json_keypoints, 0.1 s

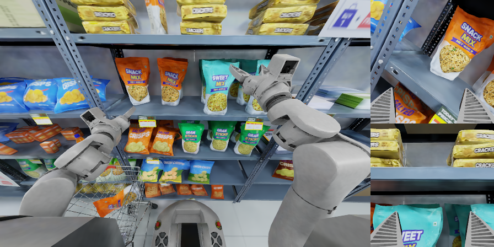R 393 -237 259, 96 -2 29, -1 -100 0, 118. L 375 344 38, 96 24 -15, 28 -81 51, 119. Base. Camera -110 23 299, 84 0 -54, 0 -100 0
{"right": {"points": [277.6, -235.3, 224.9, 393.5, -167.9, 259.7, 391.5, -306.4, 259.1]}, "left": {"points": [259.7, 315.7, 56.4, 394.5, 287.8, 73.4, 355.1, 400.7, 2.5]}, "base": [0.0, 0.0, 0.000]}

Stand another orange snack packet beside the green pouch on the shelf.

{"right": {"points": [277.9, -235.2, 224.6, 393.8, -167.1, 259.7, 391.8, -307.0, 259.0]}, "left": {"points": [242.3, 333.9, 58.4, 378.0, 309.4, 75.3, 335.1, 418.6, -1.1]}}
